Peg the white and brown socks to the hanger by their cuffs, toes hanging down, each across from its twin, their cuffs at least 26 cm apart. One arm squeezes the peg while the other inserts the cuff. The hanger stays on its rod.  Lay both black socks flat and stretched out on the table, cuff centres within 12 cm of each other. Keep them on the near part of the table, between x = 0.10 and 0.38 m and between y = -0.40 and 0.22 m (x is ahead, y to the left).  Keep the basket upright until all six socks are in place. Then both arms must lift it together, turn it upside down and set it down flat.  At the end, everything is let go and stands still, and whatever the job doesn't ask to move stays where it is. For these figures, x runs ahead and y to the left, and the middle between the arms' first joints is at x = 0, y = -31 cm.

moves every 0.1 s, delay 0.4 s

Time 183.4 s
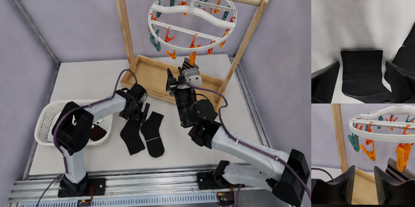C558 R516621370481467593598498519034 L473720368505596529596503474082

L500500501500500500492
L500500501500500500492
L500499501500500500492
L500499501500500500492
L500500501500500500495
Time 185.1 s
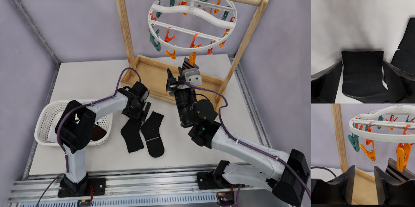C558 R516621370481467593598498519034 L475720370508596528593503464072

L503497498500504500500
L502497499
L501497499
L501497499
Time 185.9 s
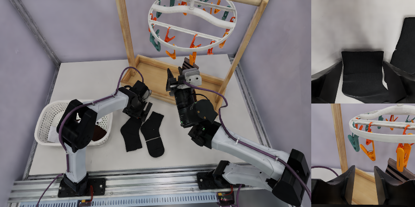C558 R516621370481467593598498519034 L476720371509596527591503458072

L502498501
L502498501
L501498501
L501498501
L501498501
L501498501
L501498501
L501498501
L501498501
L501498501
L501498501
L501498501
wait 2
R500500500500500500529 L500499501500499500514
R500500500500500500529 L500499501500499500510
R500500500500500500522 L500499501500499500508
hold
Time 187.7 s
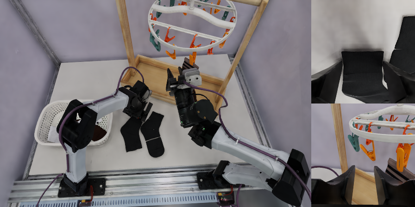C558 R516621370481467593598498519034 L476720371509596527591503458072

L498501499
L498501498
L499501498
L498501498
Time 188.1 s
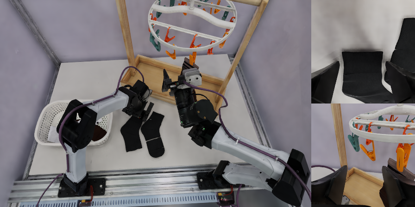C558 R516621370481467593598498519063 L477719371510596528591503458083

L498501499
L498494499
L498487499
L496472498501501499500
L495458499504503498500
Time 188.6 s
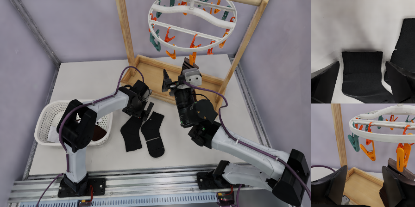C558 R516621370481467593598498519063 L477719371510596528591503458083

L494458499504503497500
L491457498505505497500
L487460497505507497500
L482461495505508497500
L474463495506509496500
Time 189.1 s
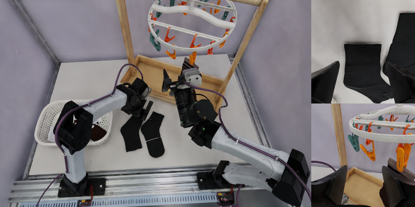C558 R516621370481467593598498519063 L476712370511595529591503458083

L468466494506510496500
L469478492504510498500
L465490491502512499500
L461500492500513500500
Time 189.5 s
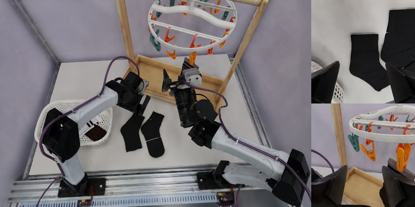C558 R516621370481467593598498519063 L474697370516592536589502455083

L458506491499513500500
L456506493500513499500
L458506493500514499500
L458507492500515498500
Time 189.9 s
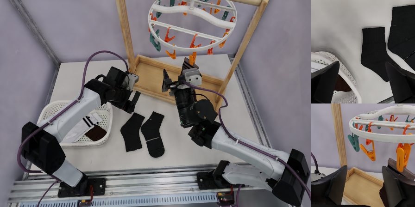C558 R516621370481467593598498519063 L464686369523587543587502451083

L471508494499513499500
L472510493499513499500
L470510492499514498500
L463510491499515497500
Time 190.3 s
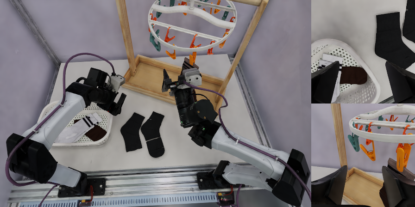C558 R516621370481467593598498519063 L450685367526587543584502446083

L469509492499512498500
L472508492500513497500
L473509490499515497500
L467509490499514496500
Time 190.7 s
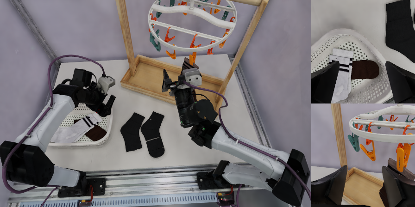C558 R516621370481467593598498519063 L439685366529586542580502440083

L472509491499512497500
L480508492499513496500
L486507494499513496500
L487506496499512495500
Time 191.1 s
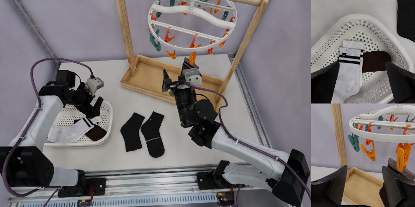C558 R516621370481467593598498519063 L427684365532585542577503436083

L486505499500509495500
L491505500500509495500
L494505499500508495500
L496505500499508495500
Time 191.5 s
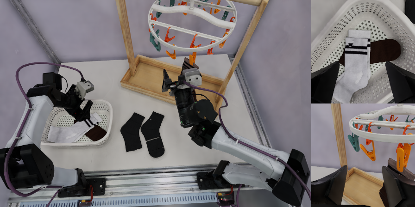C558 R516621370481467593598498519063 L418685362534585540573503432083

L496505500499507495500
L496505501499506495500
L495506500499506495500
L498505500499505495500
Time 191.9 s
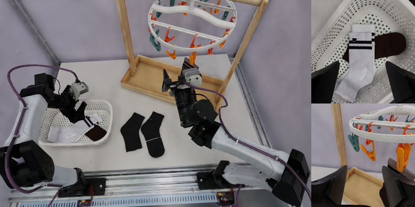C558 R516621370481467593598498519064 L413685361536584540570503429083

L501505501499505495500
L504505501499504495500
L505505502499504495500
L504506502499503495500
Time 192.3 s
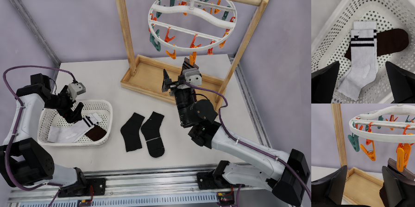C558 R516621370481467593598498519064 L411685361537584539568503427083

L504505502498503495500
L504505501498502496500
L503503501499502497500
L502500500
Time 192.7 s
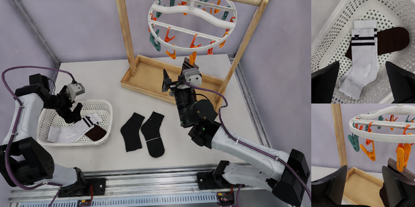C558 R516621370481467593598498519064 L410685360538584539567503426083

hold
hold
hold
hold
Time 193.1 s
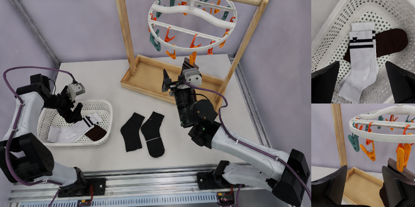C558 R516621370481467593598498519064 L411686361542583537566500425083

L501509502498499503500
L502516503496498506500
L504528506494497509500
L504537507492495512500
L502541506490494513500
L497532504493494512500
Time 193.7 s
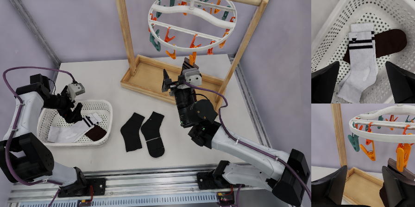C558 R516621370481467593598498519064 L411686361543583536565499424083

L495526504495493511500
L495522503496494511500
L496522502495494510500
L497522502495495509500
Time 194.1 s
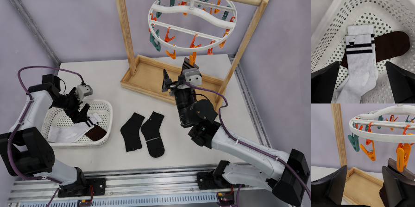C558 R516621370481467593598498519064 L414694363538587530565498424083

L496521500495495509500
L496519499496495508500
L497518499496496508500
L497518499496496508500
